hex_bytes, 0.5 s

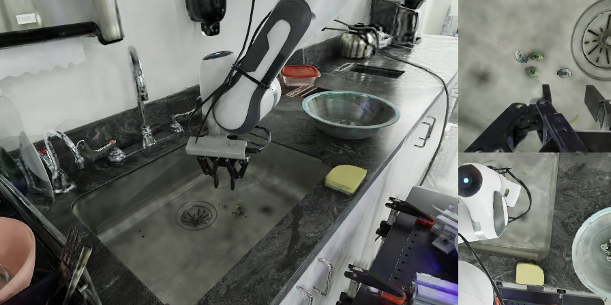R -28 490 642, 0 100 -1, -97 0 23, 39. Camera 572, -2 52 86, 100 3 0

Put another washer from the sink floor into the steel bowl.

80180798D7F57FD818871
